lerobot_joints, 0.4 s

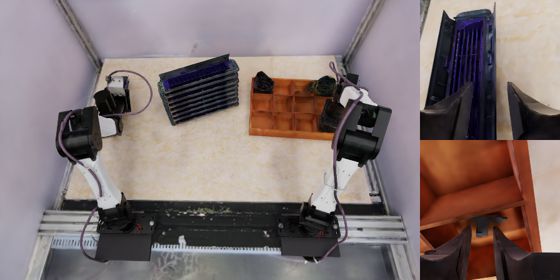R joints -18 114 79 -40 -1 6, 374 -421 21, 23 -5 -97, -40 -92 -5, 26. L joints 12 115 50 47 7 12, 504 399 57, 95 8 -31, 3 -99 -16, 41. Camera -184 -40 956, 48 6 -88, 3 -100 -6
{"right_j1.pos": -18.1, "right_j2.pos": 114.4, "right_j3.pos": 79.1, "right_j4.pos": -39.9, "right_j5.pos": -1.3, "right_j6.pos": 5.5, "right_grip.pos": 30, "left_j1.pos": 12.2, "left_j2.pos": 114.7, "left_j3.pos": 50.2, "left_j4.pos": 47.0, "left_j5.pos": 6.9, "left_j6.pos": 12.1, "left_grip.pos": 47}

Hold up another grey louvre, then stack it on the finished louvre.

{"right_j1.pos": -18.1, "right_j2.pos": 114.4, "right_j3.pos": 79.1, "right_j4.pos": -39.9, "right_j5.pos": -1.3, "right_j6.pos": 5.5, "right_grip.pos": 30, "left_j1.pos": 12.3, "left_j2.pos": 115.0, "left_j3.pos": 50.0, "left_j4.pos": 47.4, "left_j5.pos": 6.9, "left_j6.pos": 12.6, "left_grip.pos": 47}
